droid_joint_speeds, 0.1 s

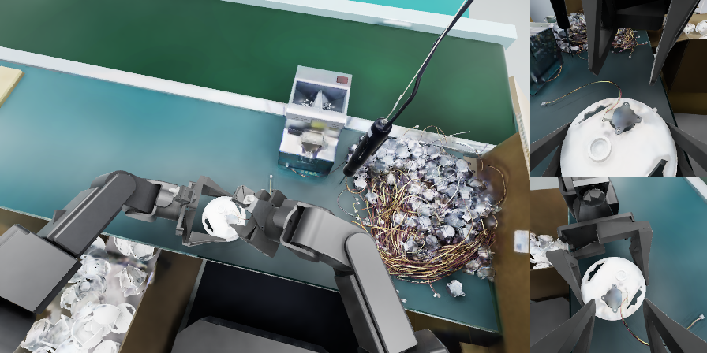R joints -31 2 34 -70 -24 47 45, 447 106 106, 16 78 -61, 98 -20 0, 46. L joints 36 -28 -39 50 -8 -69 37, 447 144 56, 8 -95 -30, -100 -9 1, 90. Camera 319 25 619, 39 10 -92, 23 -97 0

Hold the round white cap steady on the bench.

[-0.04, -0.03, 0.02, 0.07, 0.04, 0.00, -0.05, 0.52, 0.05, -0.01, -0.19, -0.04, 0.11, 0.11, -0.02, 0.18]
